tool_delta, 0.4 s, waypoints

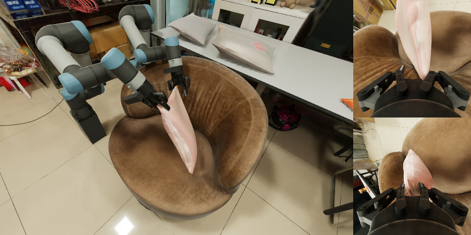R -30 490 493, 63 78 -5, -71 60 37, 36. L 62 571 703, 24 84 -48, -89 39 24, 48. Camera 1229, 5 74 67, 100 -6 0

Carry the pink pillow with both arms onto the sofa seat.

R499500500500500500465 L507494450500500500518
